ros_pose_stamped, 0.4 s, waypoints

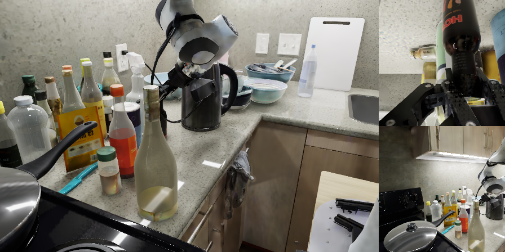R 655 -244 130, 70 -1 -71, 1 100 -1, 34. Camera 159 469 422, 43 -81 -41, -88 -47 0
pose: {position: {x: 0.6549, y: -0.2439, z: 0.1300}, orientation: {x: 0.001, y: 0.925, z: -0.003, w: 0.381}}
gripper: {position: 0.0335}

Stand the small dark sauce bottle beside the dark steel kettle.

pose: {position: {x: 0.6306, y: -0.2447, z: 0.1632}, orientation: {x: -0.006, y: 0.924, z: 0.004, w: 0.381}}
gripper: {position: 0.0002}
